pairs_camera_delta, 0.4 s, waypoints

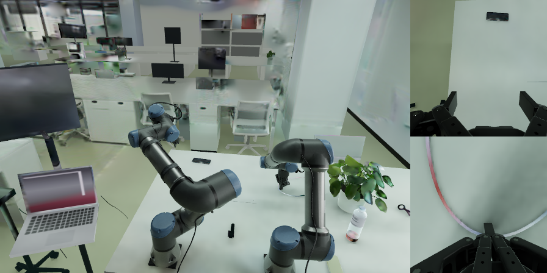R 530 360 1738, 1 90 44, 39 41 -83, 0. L -214 51 1427, 6 56 82, 99 8 -12, 88. Camera 1103, 0 -90 -44

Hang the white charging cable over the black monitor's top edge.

R: position x=-25 y=+0 z=-4 rotation rx=+0.2 ry=-1.2 rz=-0.5 grip=+1
